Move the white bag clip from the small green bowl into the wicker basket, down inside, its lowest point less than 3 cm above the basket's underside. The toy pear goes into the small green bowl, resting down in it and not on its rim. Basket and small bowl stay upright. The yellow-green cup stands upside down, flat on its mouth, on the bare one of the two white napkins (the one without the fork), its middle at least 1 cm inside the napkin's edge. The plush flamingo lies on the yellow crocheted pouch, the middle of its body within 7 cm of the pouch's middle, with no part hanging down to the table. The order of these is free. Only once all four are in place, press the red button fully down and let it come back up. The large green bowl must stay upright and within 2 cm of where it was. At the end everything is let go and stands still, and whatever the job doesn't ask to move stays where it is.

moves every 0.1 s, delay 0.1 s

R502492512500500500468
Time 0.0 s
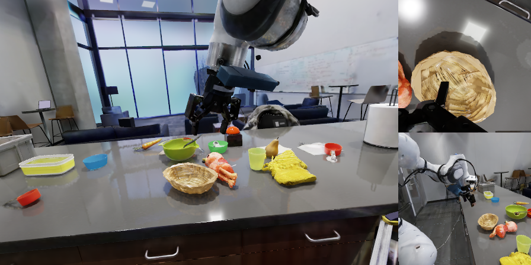C515 R501535363476596513413485453084e607450278

R504484524500500499468
R508488551501500498471
R512495575501500496480
R515508590500500495489
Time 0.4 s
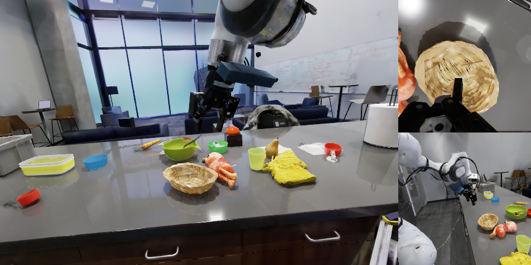C515 R502532369475596514413484453058e605449281

R514518598500499494500
R511524601500499494500
R509526602501499494500
R507527602502499495500
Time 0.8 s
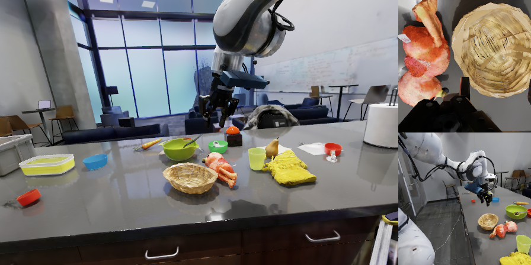C515 R508536394479597514412488454052e595446294

R508526602502498495500
R508525602503498495500
R509524603503498495500
R509524603503499495500
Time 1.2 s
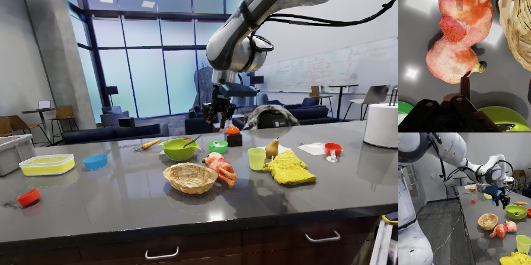C515 R512544421483597515411492455052e583448313

R509525604503499495500
R509525604502499495500
R510526603502498494500
R510527602501498494500
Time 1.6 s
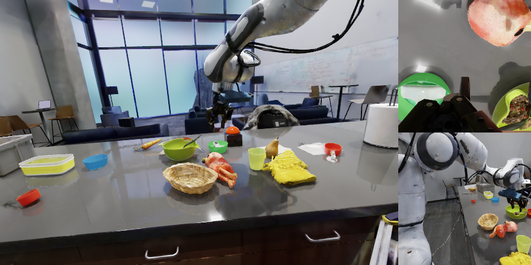C515 R516552452487597519411497455052e573458335

R511527601501498494500
R509531591500498495500
R508536582500498496500
R504536556500498497500
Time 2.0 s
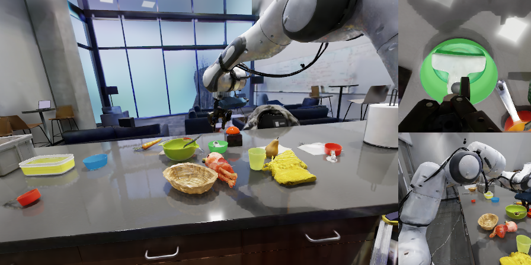C515 R520560474491598520411501455052e568470351

R500534535
R497521518
R497507510
R498497507
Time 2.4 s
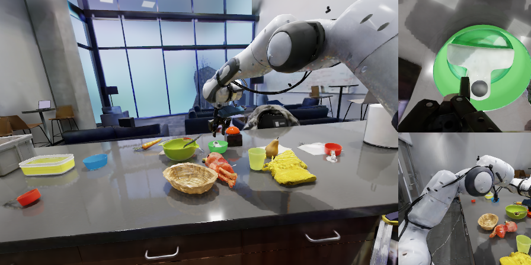C515 R521572485493598519411502455052e565482361

R499494505
R500495503
R501498501
hold
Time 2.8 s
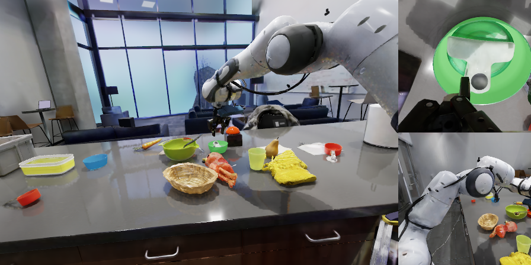C515 R520570486493598520411503454052e565483361

R502502500
R501502500
hold
hold
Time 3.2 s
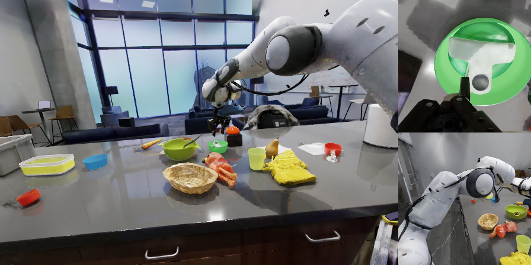C515 R521570486493598519412503453052e565484362

hold
hold
R499510510503502507500
R499521519507504515500
R498533527509505518500
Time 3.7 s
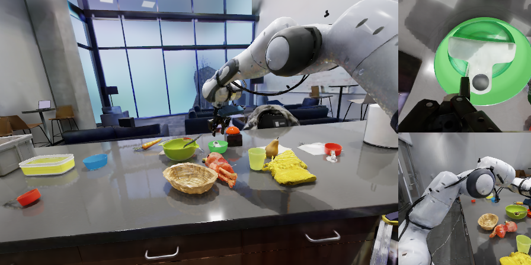C515 R520571487490597520411501454052e566485362

R499543528509505518500
R495543522506504512500
R490539517505502507500
R486530513504501504500
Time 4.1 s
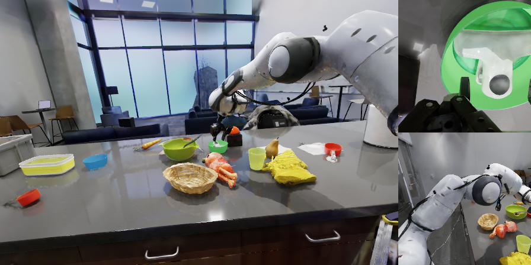C515 R521583494478594526410490458052e569490367

R484522512503500503500
R488512511503501503500
R492505510503501502500
R494501508503501502500
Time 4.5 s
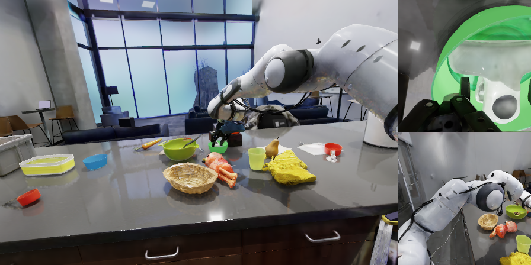C515 R519591496476593527410489457052e568496370

R495498506503501502500
R495498504503501502500
R496499503502501502500
R497500502
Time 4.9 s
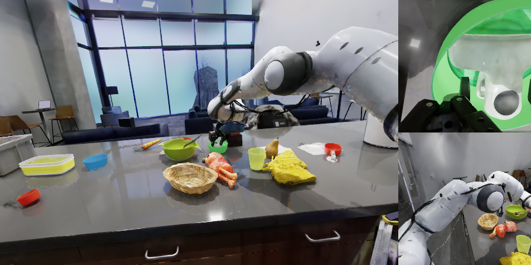C515 R518590497476593528410489458052e568497370

R498501501
hold
hold
hold
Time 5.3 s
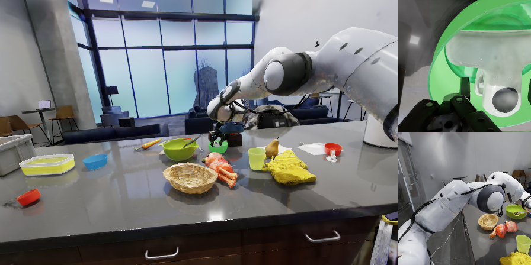C515 R517590498475592529410489458052e568497370

hold
hold
R500500499500500500460
R500500499500500500460
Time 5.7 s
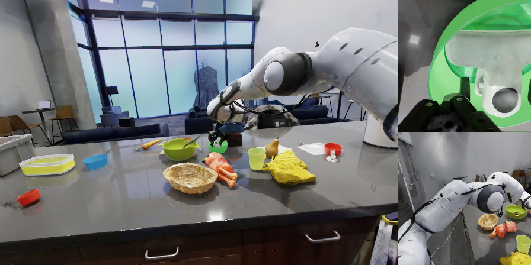C515 R517590498475592529410489458050e568497370

R500500499500500500460
R500500499500500500460
R500500498500500500468
R500500498500500500468
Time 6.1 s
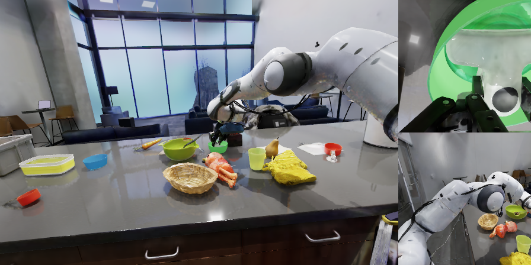C515 R517590498475592529410489458032e568497370

R501500498500500500468
hold
R501500498
R501500498
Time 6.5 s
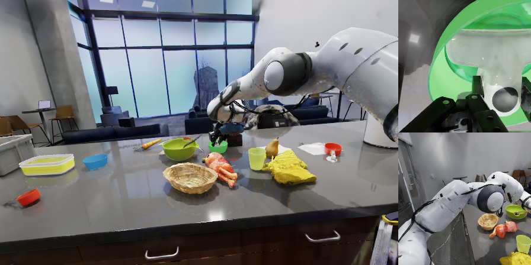C515 R517590498474592530410489458032e568497370

R501500498
R501485498
R501469498
R501443498
R501422497
R498413483
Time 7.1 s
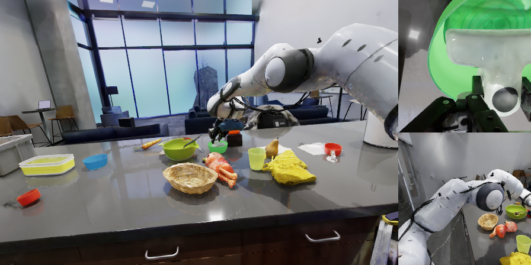C515 R516580499473591531410488457032e568492368

R495412472497502498490
R488437448497505497490
R482463428497507497490
R480488413496509496490
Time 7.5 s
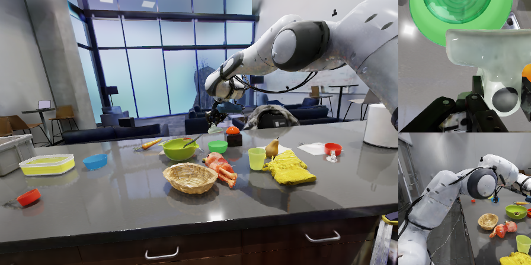C515 R512559492471591531411486457032e569481361

R480500408498510496490
R482504407499510496490
R484503408500510496490
R485501409501510497490
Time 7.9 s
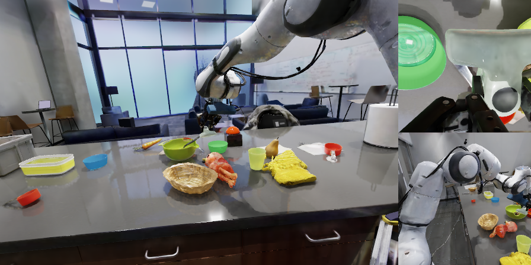C515 R500559467475592530408487464032e567466346

R484498411501510498490
R483498413501509499490
R481497415501509499490
R480501418502510499490
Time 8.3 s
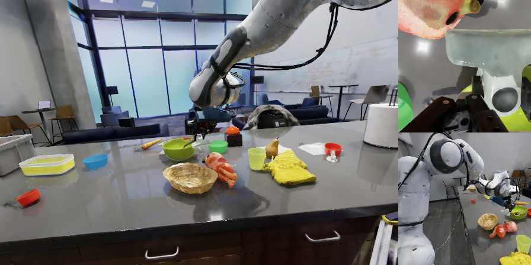C515 R492562440478593531405488470032e567457331

R479504421502510500490
R481511431502510500490
R483516442502509501490
R489518465503508501490
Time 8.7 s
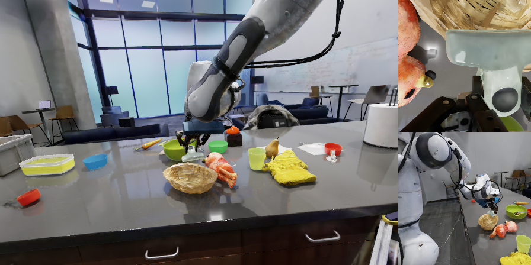C515 R484566413482593532403489477032e569453322

R494517483503507501490
R498509499503505501490
R498501508503504500490
R497496513503503500490
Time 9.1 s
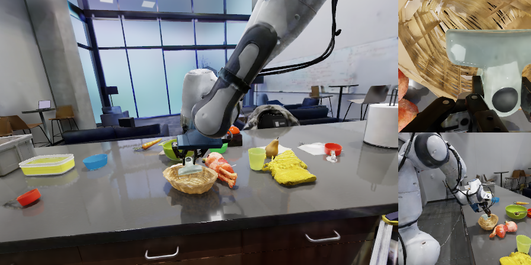C515 R482573403483593532403488481032e569452319

R495494514503502500490
R495494513503502500490
R494494513503502500490
R494495512502502500490
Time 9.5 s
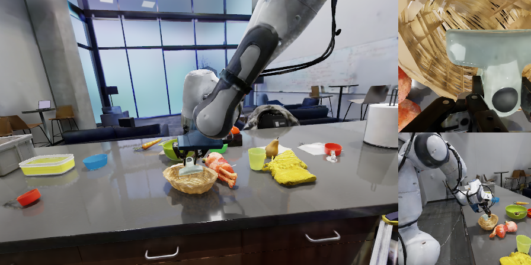C515 R483573404483593533402489482032e569452320

R494497509
R496500506
R498502503
R500502501
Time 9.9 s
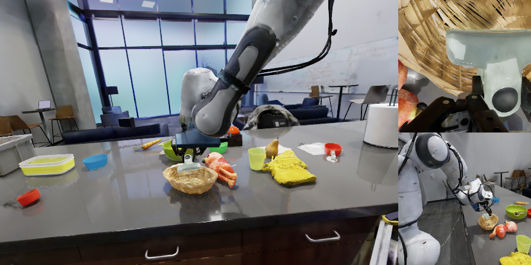C515 R481571406483592535402488483032e568452320

hold
R502500499
R502499499
R503499498
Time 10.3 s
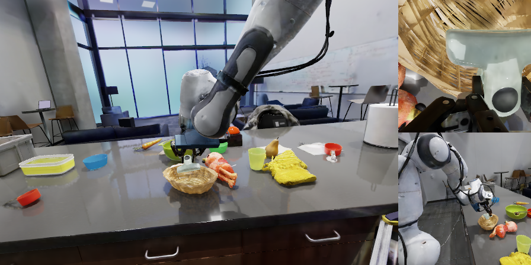C515 R481572407483592535402488483032e567453321

R502499498
R502498498
R501498499
R501498499
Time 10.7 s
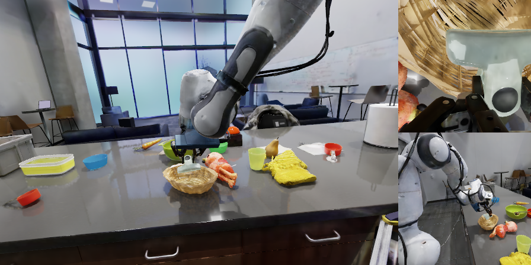C515 R481572407484592535402489483032e567453321

R501498499
R501498499
R501498499
R501499498
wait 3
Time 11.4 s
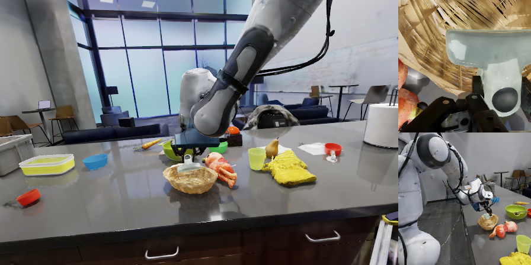C515 R481572407484592535402489483032e567453321

hold
R500514500
R499527501
R498536503
R495542506
R493539508501500503490
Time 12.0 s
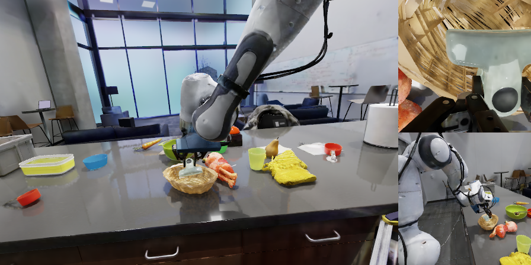C515 R482577406485593534402491483032e566454322

R492534508502500503490
R492528507502499503490
R492524507502499503490
R492516507502500503490
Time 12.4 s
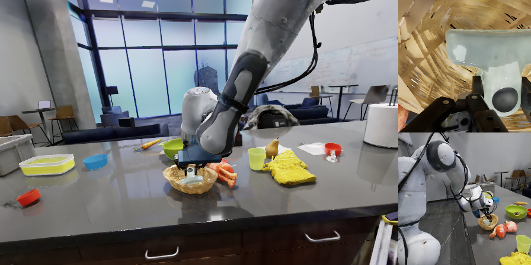C515 R483586406485593534402491483032e561457325

R492511507502500503490
R492506507
R492504507
R492504507
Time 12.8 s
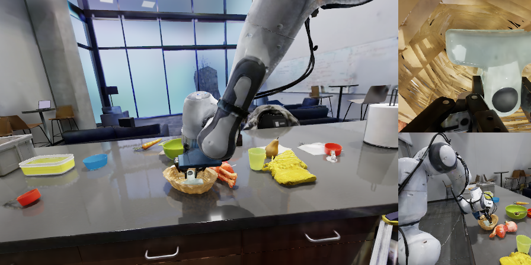C515 R483588406485593534402490483032e559458326

R493504507
R494504506
R495504505
R497503503
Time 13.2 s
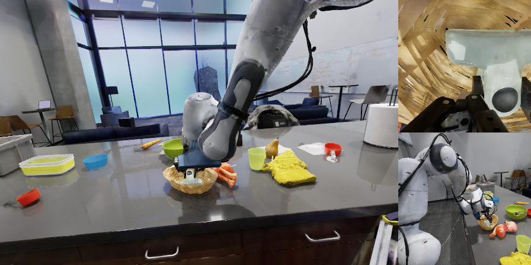C515 R481589407483592535402489483032e558459327

R498501501
hold
hold
hold
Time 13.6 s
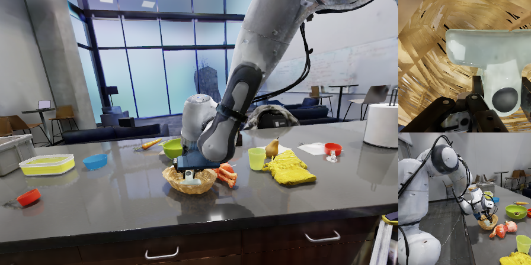C515 R480590408483592536402488483032e557459327

hold
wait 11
R501499499499500500526
R501499499499500500526
R501499499499500500526
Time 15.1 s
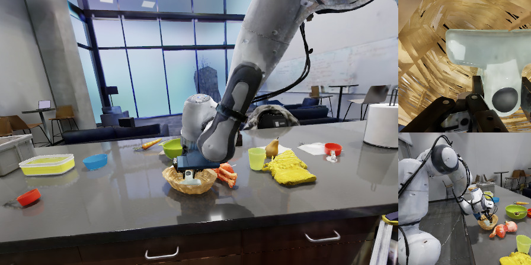C515 R480589408482592536402488483036e557459327

R502499499499500499518
R502500499499500499510
R502501499
hold
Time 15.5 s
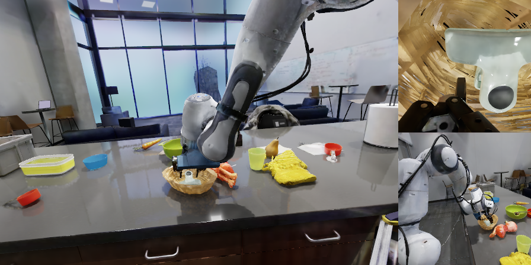C515 R480589408482592536402488483058e558459327

hold
hold
hold
R501485498
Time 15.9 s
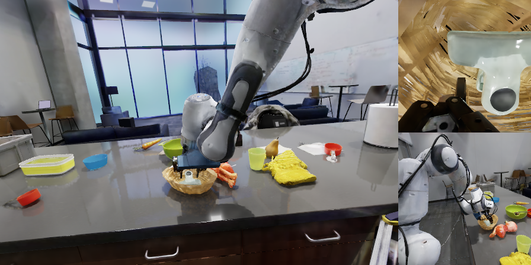C515 R481589407483592535402488483058e558459327

R502470495
R508445496
R513427497
R523416502500498500500
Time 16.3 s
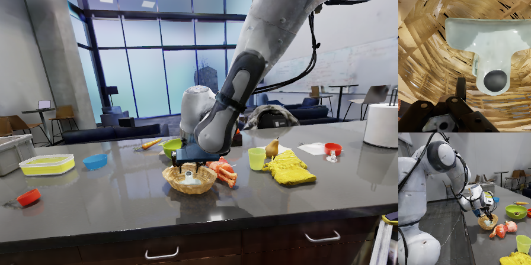C515 R481581407483592535402489483058e563456324

R531414506500497500500
R548429515500489497500
R561445523499482495500
R572468530499474493500
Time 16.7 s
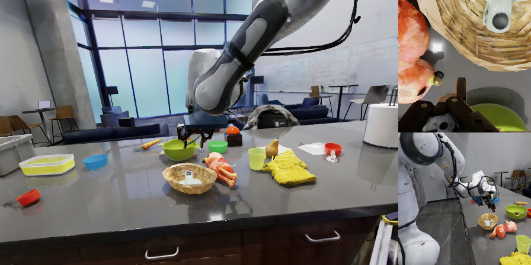C515 R490556410483593533403490477058e577449315

R577483537498470492500
R579496540499466492500
R578503541499464492500
R576506543499463493500
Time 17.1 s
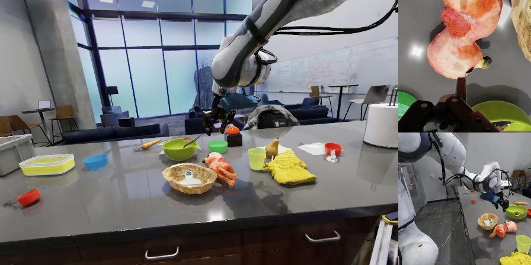C515 R514550420481595525414496448058e587447311

R575505545500463493500
R574504548500462494500
R574505552501462494500
R575507555501463495500
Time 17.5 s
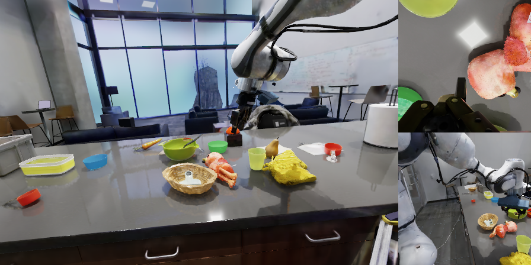C515 R538551428478596514441499419058e589447314

R576508558501463495500
R577510559501463495500
R578511561501463496500
R579514562501462496500
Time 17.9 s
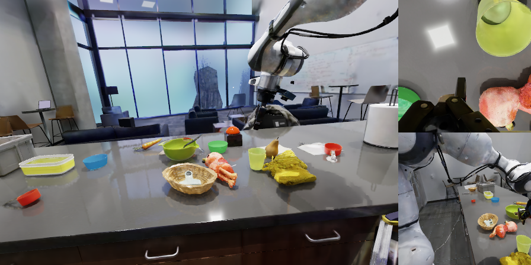C515 R563551440474597504482499402058e587451325

R580516562501462497500
R574522559501464497500
R568526555501466498500
R549530545500473497500
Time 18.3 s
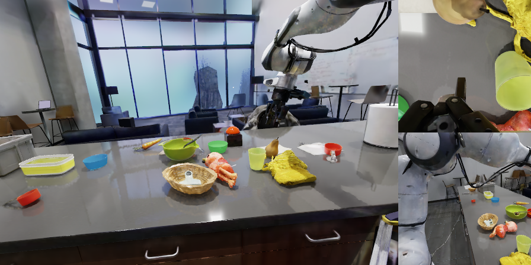C515 R583553450472596496517501401058e586457338

R533532537500480497500
R517525528500488497500
R509517522500494497500
R506509518500498496500
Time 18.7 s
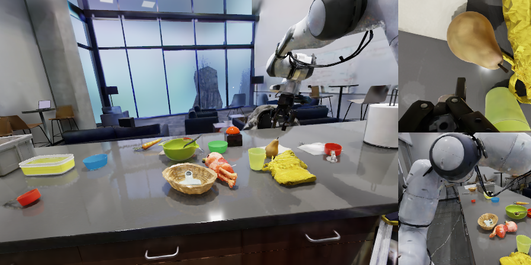C515 R592560457473596490537501407058e586465350

R506505515501500496500
R507504513501501497500
R508505512501502497500
R508506510500502497500
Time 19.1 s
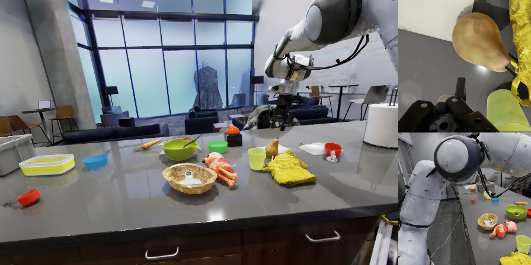C515 R592561459473596490539501408058e586466352

R507506508500502497500
R504504505
R502502503
hold
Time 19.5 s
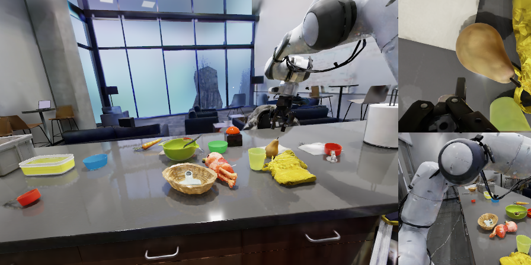C515 R593563461475596490539500408058e586468354

R501498500
R501498499
R501499498
R501499498
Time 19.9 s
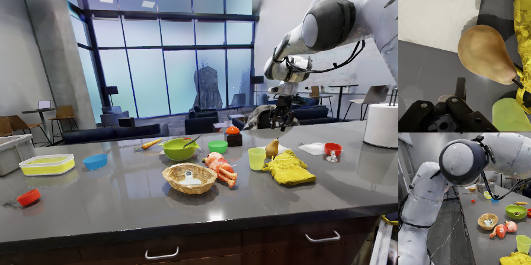C515 R594562461475596490538500407058e586468354

R500499498
R500499498
R499499498
R499500498
R500500498
R500499498
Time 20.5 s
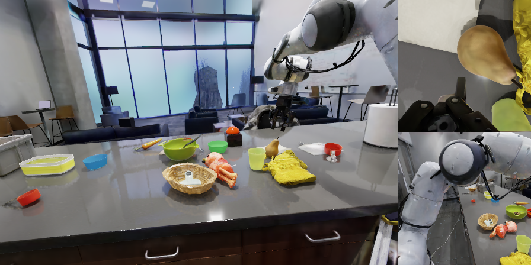C515 R594562461476597490538500407058e586468354

R500499498
hold
hold
hold
hold
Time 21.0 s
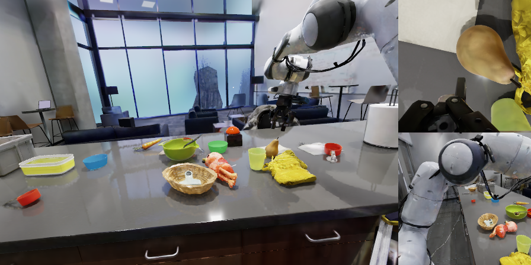C515 R594562461476597490538500407058e586468354

hold
hold
hold
hold
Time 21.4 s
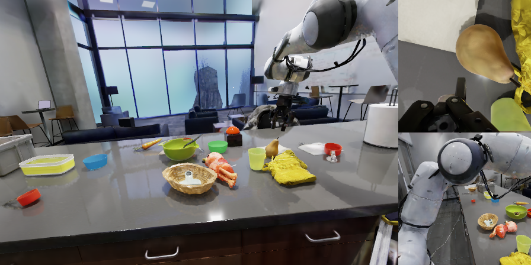C515 R594562461476597490538500407058e586468353

R500501498500510498508
R499501496500521497508
R497502491500537495506
R496501487500549495500
R494501483500557496500
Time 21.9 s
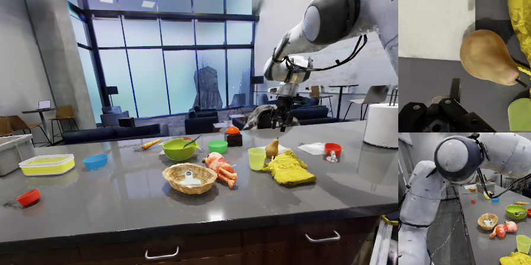C515 R594563461478598496514499401066e584465350

R494501480501561498500
R494502478502563501500
R495503478503563503500
R496504479503561505500
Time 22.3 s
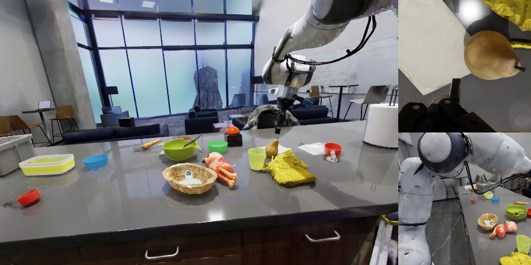C515 R592565458485598512447502415066e583458340

R496506480504559507500
R496517488503543506500
R496529496502526504500
R498534504501513502500
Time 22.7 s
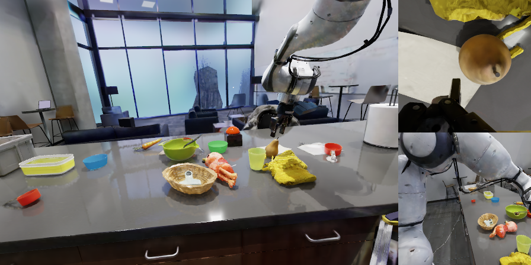C515 R590568453488597522415501447066e583454334

R499535511501507502500
R499533515500504501500
R500530516
R503521516
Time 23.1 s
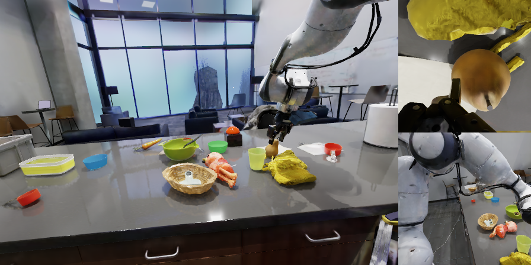C515 R588577452489597523411500455066e580456336

R504512516
R504505516
R503501515
R503500514
